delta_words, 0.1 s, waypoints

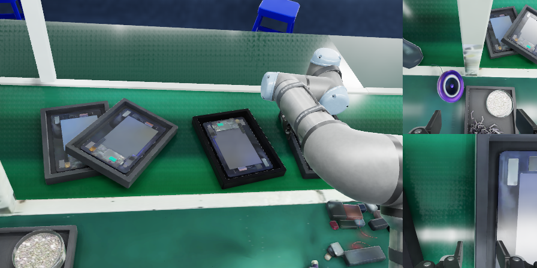R 418 818 834, 2 100 0, 99 -2 13, 44. L -385 433 322, -7 89 46, 99 0 15, 88. Camera 864, 9 71 70, 99 -12 0

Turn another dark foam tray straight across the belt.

R left 50 up 50 ccw 5 tipleft 1 open 1
